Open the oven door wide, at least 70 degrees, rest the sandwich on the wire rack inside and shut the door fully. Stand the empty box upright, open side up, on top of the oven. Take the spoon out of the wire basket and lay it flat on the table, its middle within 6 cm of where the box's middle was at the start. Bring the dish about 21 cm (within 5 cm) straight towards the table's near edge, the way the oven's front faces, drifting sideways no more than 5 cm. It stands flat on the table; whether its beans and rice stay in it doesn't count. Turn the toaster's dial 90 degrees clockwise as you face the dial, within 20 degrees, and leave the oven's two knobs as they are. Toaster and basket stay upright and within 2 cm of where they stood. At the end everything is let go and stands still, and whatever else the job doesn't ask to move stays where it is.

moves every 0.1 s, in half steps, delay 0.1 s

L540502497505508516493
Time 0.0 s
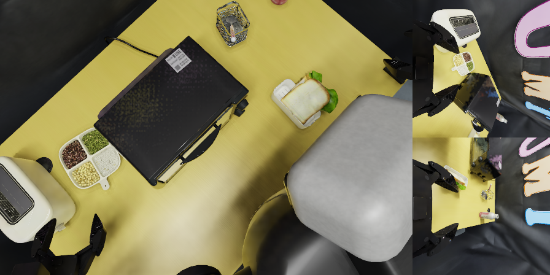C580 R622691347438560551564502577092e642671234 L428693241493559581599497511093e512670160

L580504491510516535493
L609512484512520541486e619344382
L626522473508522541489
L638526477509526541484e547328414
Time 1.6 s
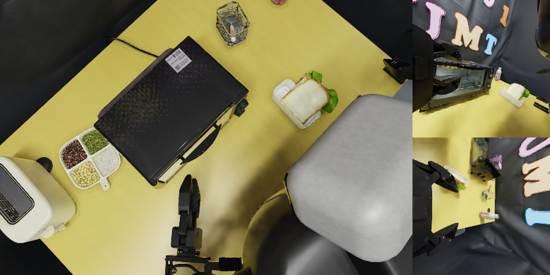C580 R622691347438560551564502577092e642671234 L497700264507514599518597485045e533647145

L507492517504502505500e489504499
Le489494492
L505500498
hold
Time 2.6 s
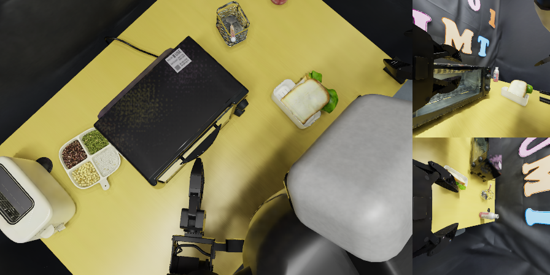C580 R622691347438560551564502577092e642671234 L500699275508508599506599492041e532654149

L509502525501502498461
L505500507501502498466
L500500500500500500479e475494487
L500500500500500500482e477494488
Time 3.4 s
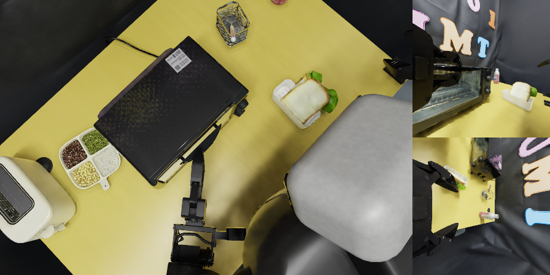C580 R622691347438560551564502577092e642671234 L501699279508505599505600494019e524656147

L530510471516500513490e484480480
L539516462520500518490e476480478
L547524455521500520490
L551530453523500521490
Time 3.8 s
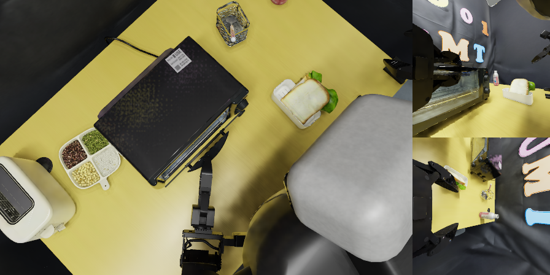C580 R622691347438560551564502577092e642671234 L506701274508494599492599507019e523654146

L543532459518500517490e485508503
L533530468516500513490e468514501
L522522480508502507490
L512514491
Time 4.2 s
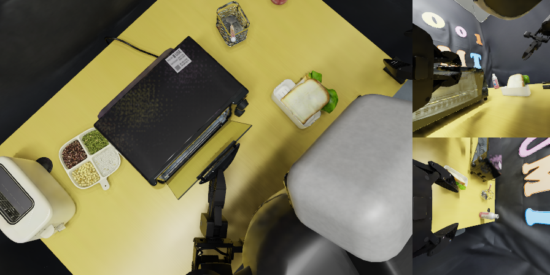C580 R622691347438560551564502577092e642671234 L513705267509481598479596521019e522655147

L505508496
L505508496
L505508496
L505508496
L505508496
L505508496
L505506496
L505506496
L505506496
L505506496
L504506497
L504506497
L504506497
L504506497
L504506497
L504506497
R484506491499484493500 L496502491492502493524
R467510482499468486500 L488496484486502488524
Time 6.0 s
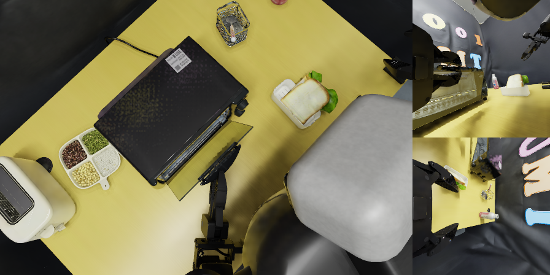C580 R621691346437560549562501578092e644670235 L514706266509481598481596520020e521654146

R459518475499458481500 L462488466473500478536
R454520472500454479500e568456521 L439474458468500467524e424414443
R452522471498454478500e571454529 L424468456465502465514e402406447
R454522468495452479500 L421466466465504465505
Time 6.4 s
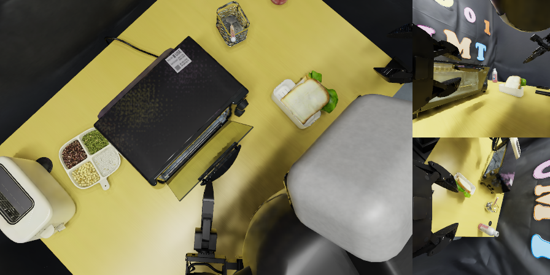C580 R612694342434569530536494593092e654665239 L504706259507502600503600498055e511643138

R453522470495452479500 L436484483469502469500
R454520472498452478500 L458510498472502476500
R454520471500452479500 L489530496479502480500
R456522472498454478500 L508540489485502485500
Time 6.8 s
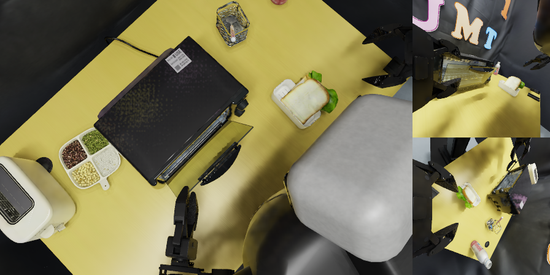C580 R602698336439579507501492600092e664657250 L494707255511524597525593474057e498632134

R460528474498452478500e541452584 L534544466491500491492
R462528477500452479500e536446593 L551548448496500495492
R465542472498452478500 L557568438493498496483
R463552471498452478500 L549574443496498498486
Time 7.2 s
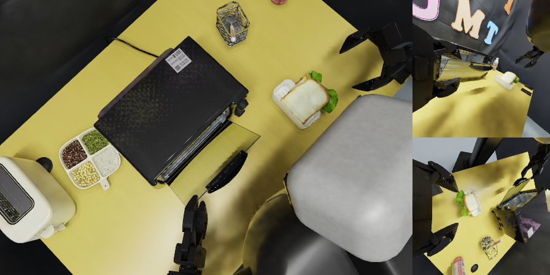C580 R594703331453587487466495594092e671649267 L501716247514528595530590469052e499633134

R471558478497458480500 L535576460503498504480
R480560482498462483500 L524578472507498508486
R491536491500478491500 L514564487510498510489
R499512497500494496500 L506554497510498510494
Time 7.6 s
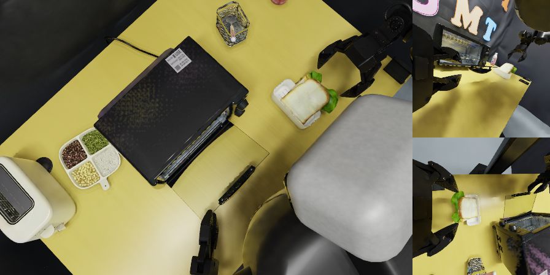C580 R588714326469592475441502580092e671642284 L509732238513526596527592472033e503640136

L501528503506498506500
L497508505
L494496506
L494496506
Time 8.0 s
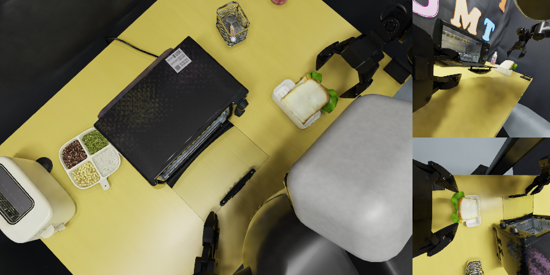C580 R588715326471592475440503580092e671641286 L510737237512523597525593474029e505646139

L496496507
L496496507
L494496506
L497496505
L498496504
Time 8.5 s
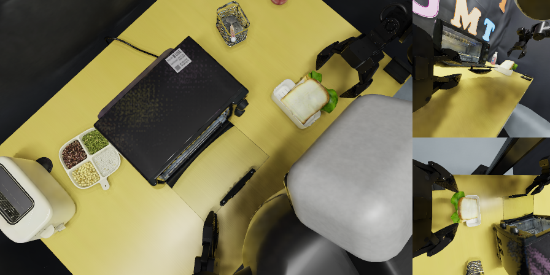C580 R588715326471592475440503580092e671641286 L510737238511523597525594475029e505646139

L498498504
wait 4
R489526494502500501500
R481554489
R483558482500500500500
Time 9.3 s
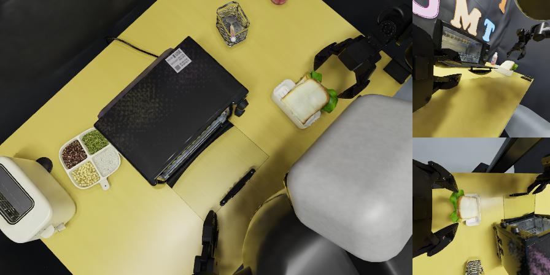C580 R587718326470592476440501580092e671642286 L509737238511523597524594475029e505646139

R485548485
R487540486
R488534489
R492518493499500502460
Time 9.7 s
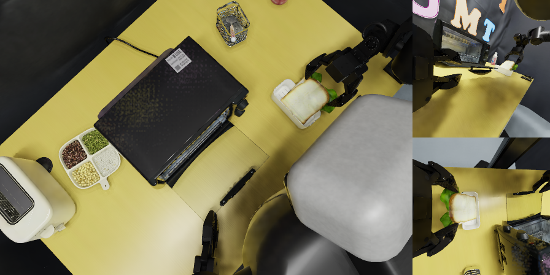C580 R584728323471593477440501580092e669645287 L509737238511523597524594475029e505646139

R496504498499500502460
R501500498499500502460
R501502498500500500460
R501502498498500499460
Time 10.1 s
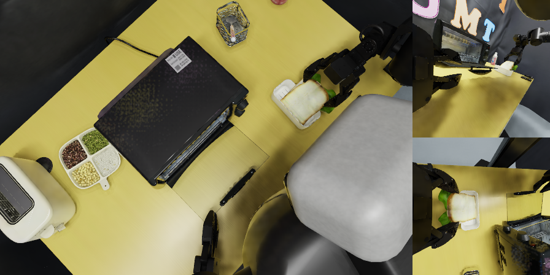C580 R583729323470593477439500579080e668646287 L509737238511523597524594475029e505646139

R500502496498500499460
R499502497500500500460
R499500497
R506474501
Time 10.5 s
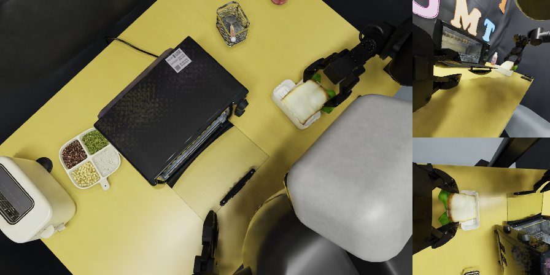C580 R584729323470593477439500580080e669645286 L509737238511523597524594475029e505646139

R512448507
R510412510501506507490
R509388505500512513490
R483416473497524526490
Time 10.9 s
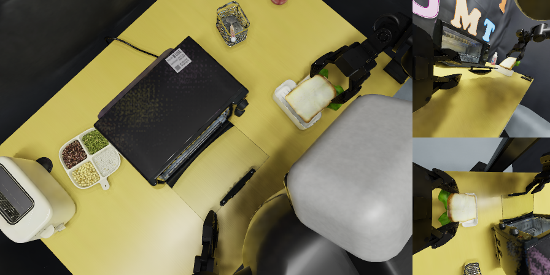C580 R585716323467591476442500581080e671643282 L509737238511523597524594475029e505646139

R457450445497534535490
R439482415492536539490
R432496408494536540490
R430504403492536539490
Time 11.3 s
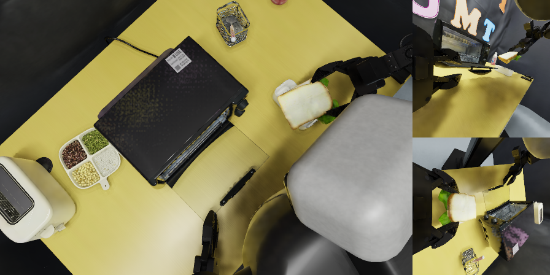C580 R576707312440579485464490593080e670649256 L509737238511523597524594475029e505646139

R429506400491536538490
R427508404490536540490
R424510409490538540490
R421520423489538537490
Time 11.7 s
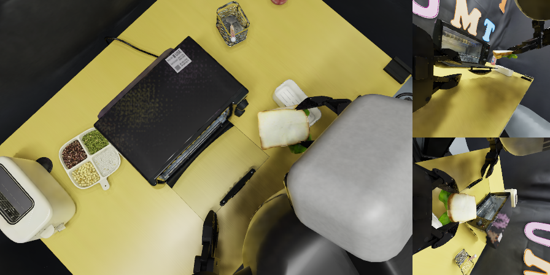C580 R560708294418557502493487599080e661648226 L509737238511523597524594475029e505646139

R416522432488536539490e461492449
R400530446489530533490e466524484
R384542450490522527490
R379532475495518527490
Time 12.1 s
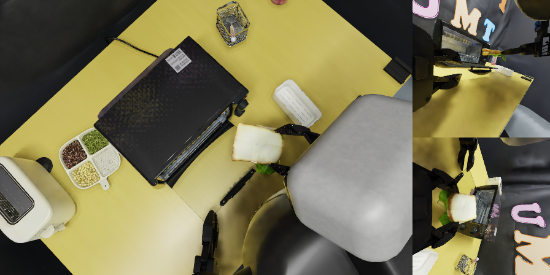C580 R542714282409536521521495598080e652648214 L509737238511523597524594475029e505646139

R390532493495518522490e445574525
R437518502499510511490e480546528
R478502495
hold
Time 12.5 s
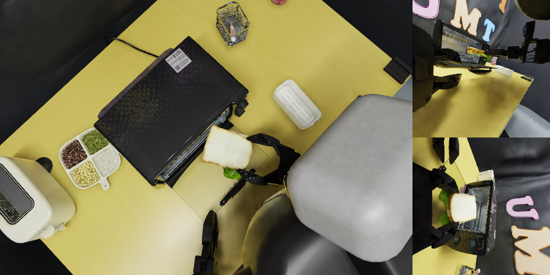C580 R525719280408526529531501595080e642659216 L509737238511523597524594475029e505646139

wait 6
R456502515
R414504528
R379494539e440570547
R368496542e435574565
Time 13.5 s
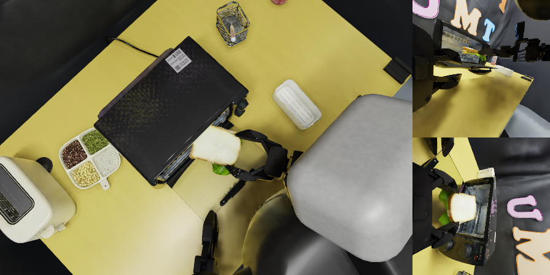C580 R514721284408527530531500595080e635665218 L509737238511523597524594475028e505646139

R363494539
R363494542
R399498531e434544562
R431500522e464532558
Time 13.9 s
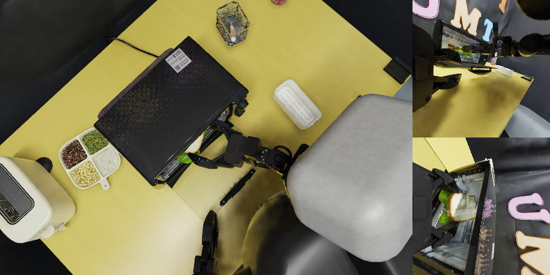C580 R489721292408526530531501595080e620678230 L509737238511523597524594475028e505646139

R457512508
R467514507
R482508504499500502514e500512538
R493506501499500502514e516510543
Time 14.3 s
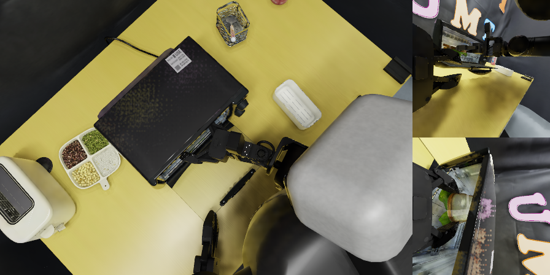C580 R480723295408525530531500595080e615682238 L509737238511523597524594475028e505646139

R498504495501498498511
R498502495501498498506
R498500495
hold
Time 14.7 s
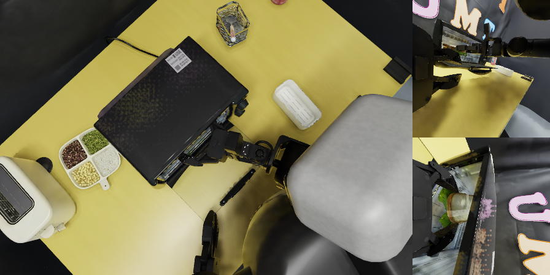C580 R480724295408525530531500595092e617683242 L509737238511523597524594475028e505646139

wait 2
R525500491
R550498484
R569500478e577484510
R574496477e584480516
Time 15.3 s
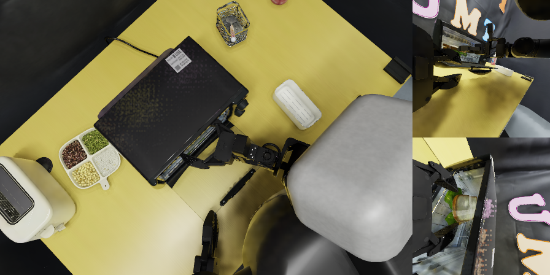C580 R486723292408525530531500595092e623681241 L509737238511523597524594475028e505646139

R599488465
R620482458
R637488479494506494500
R638490498492514489500
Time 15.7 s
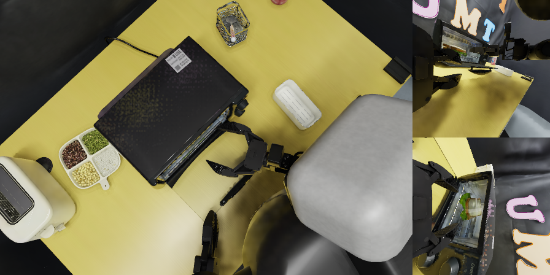C580 R508720287408525530531500595092e644672241 L509737238511523597524594475028e505646139

R636488517490518485500
R635490528488520484500
R636486535489522483500e568404471
R635490532487522482500e558398468
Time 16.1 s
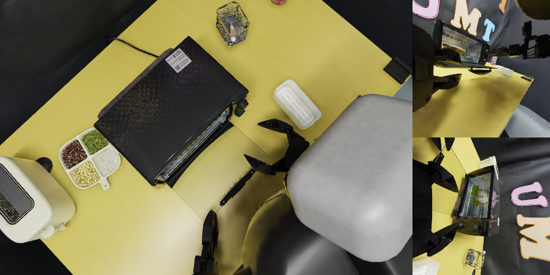C580 R536718291416537539543503590092e662655237 L509737238511523597524594475028e505646139

R637488533489522483500
R638490534490522481500
R636490535488522480500
R634490534488520480500
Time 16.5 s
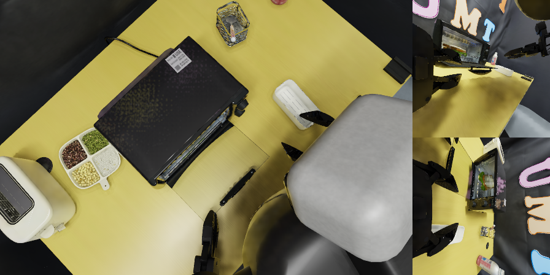C580 R563716299429550549558504581092e672635232 L509737238511523597524594475028e505646139

R617518545488522480500e499446468
R597546555487526477500e485498469
R538566559491524484500
R481576556496516491500
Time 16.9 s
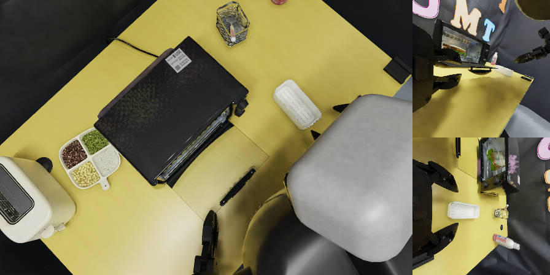C580 R585723307447566553572501570092e673627229 L509737238511523597524594475028e505646139

R471546532499506497500
R484508512
hold
hold
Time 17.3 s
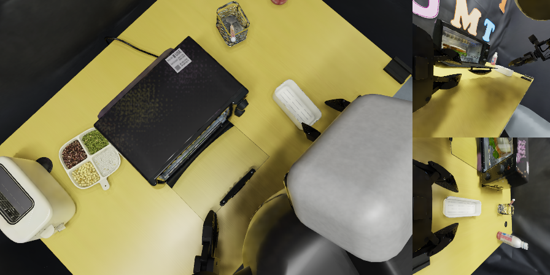C580 R582730313451567555575500567092e670638231 L509737238511523597524594475028e505645138

hold
L479458525
L459418550
L467392539502502501512
L481382522504502502512
L472392530504500502518
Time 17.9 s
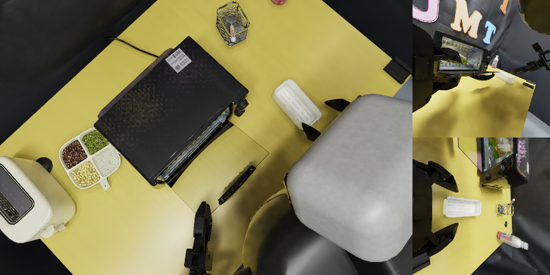C580 R582730313451567555575500567092e670638231 L504722245511524597525593474034e502637135

L459402546503500499513
L446416557504502502508
L443430558
L443448558
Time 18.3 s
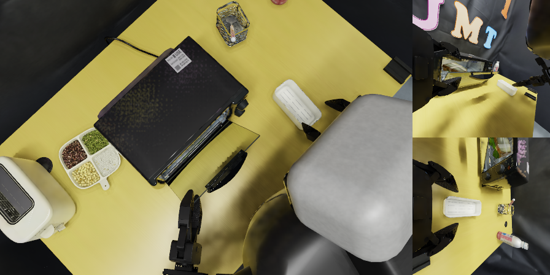C580 R582730313451568555575500566092e670638231 L495704254511524597525593474050e497629133

L443460558
L448472554
L457482545
L467490535
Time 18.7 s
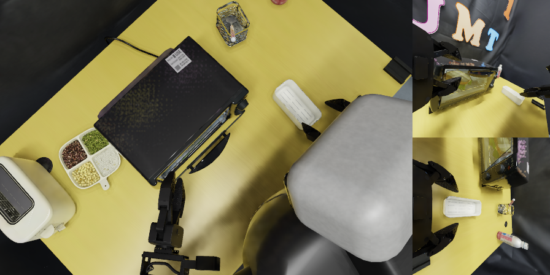C580 R582730313451568555575500566092e670638231 L485698265511523597525594475051e490632135

L472496526
L483498514
L494500503
hold
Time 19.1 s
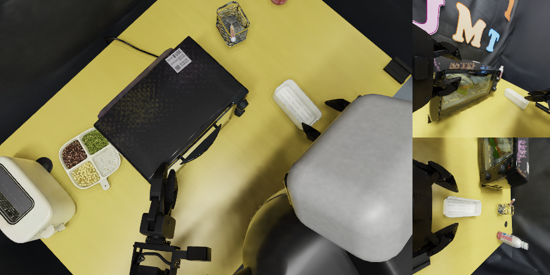C580 R582730313451568555575500567092e670639232 L481697269512523597524594475051e487635137

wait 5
R487522516500504500500
R472544530500508500500
R466540534501506503500
R470532529
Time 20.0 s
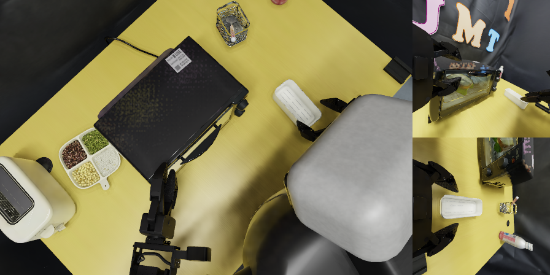C580 R579736316453568556577500564092e667645233 L481697269512522597524594475051e487635137

R479526525
R480522523
R488510514500500500460
R495502504500500500460
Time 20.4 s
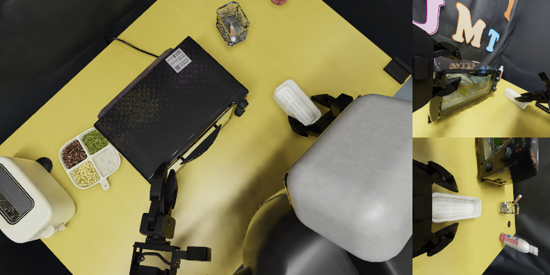C580 R575741321453568557577500564090e664653236 L481697269512522597524594475051e486635137

R498498499500500500460
R498496499500500500460
R500496500500502500460e493504492
R499494502502502501460
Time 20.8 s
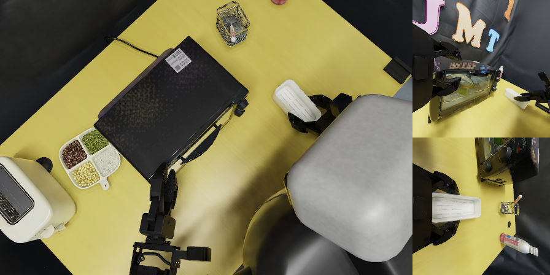C580 R575741320453568556577500564074e663653236 L481697269512522597524594475051e486635137

R498494504
hold
hold
hold
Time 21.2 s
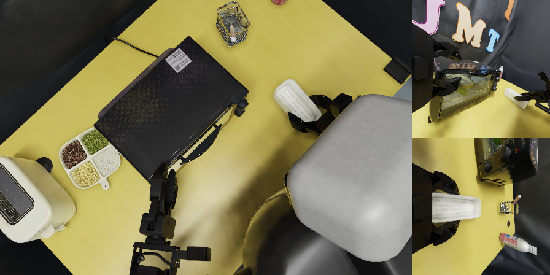C580 R575741321453567557577500563074e664653235 L481697269512522597524594475051e487633136

R502470501499498502490 L502492458
R504442500 L507484415
R501400503504484502490 L505496394498496487500
R500374500504470505490 L495502397499490477500
R503362504506466506490 L477518412499482465500
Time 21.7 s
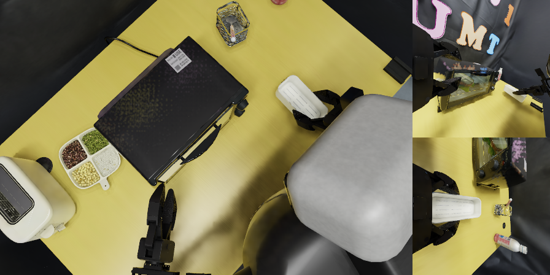C580 R575727320447566553572502569074e668645236 L480694254510520598529593478051e491624133

R506366501507466504490e534414500 L467526430500478454500
R506368501507466504490e522424489 L467530439502478451500
R507366504507468504490 L469530440503478449500
R487372507508466502490 L466532441503478449500
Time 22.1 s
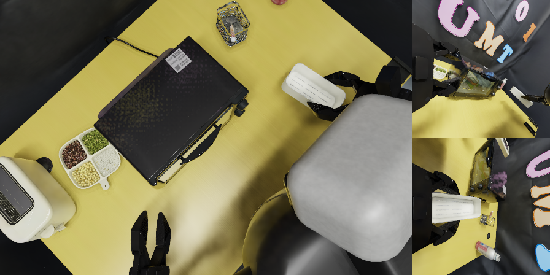C580 R575699319432562539552503586074e676629238 L471697239498516599560579489051e488621133

R468380505508466502490 L464534444503478449500
R421420507507480499490 L460534449504478450500e465522515
R384462508505494496490 L456534451504478450500e463526518
R360478494503492499490 L448538453503480452500
